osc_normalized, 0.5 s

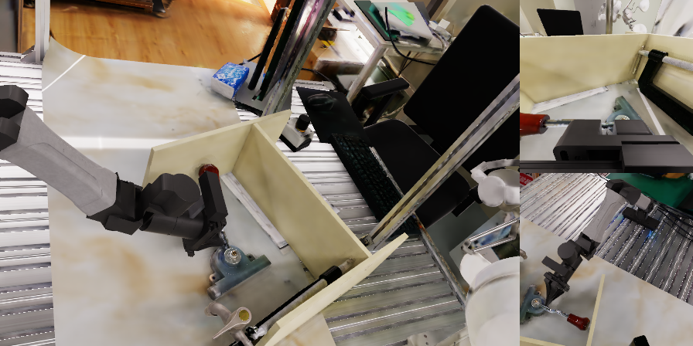R 653 -79 33, 94 -3 -35, -3 -100 0, 0. Camera 325 -509 765, 45 57 -68, 89 -30 34

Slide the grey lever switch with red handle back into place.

[0.045, -0.068, -0.002, 0.010, 0.002, 0.004, 1.00]
